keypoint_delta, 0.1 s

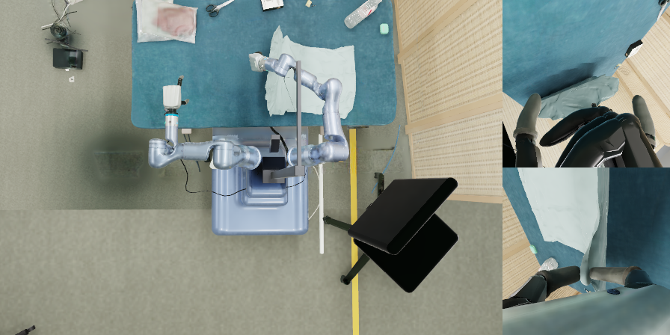R 183 1743 573, 67 72 16, -74 65 17, 8, tips 0 100 110, -14 113 139, -27 84 109, -35 83 78, -49 86 64. L -218 1734 442, 67 57 48, -18 -50 85, 98, tips 30 66 140, 39 151 145, 49 71 98, 49 79 70, 61 81 55. Camera 1939, 6 100 4, 100 -6 0

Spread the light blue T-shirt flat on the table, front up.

R478533500475522504484509501t500500500i500500500
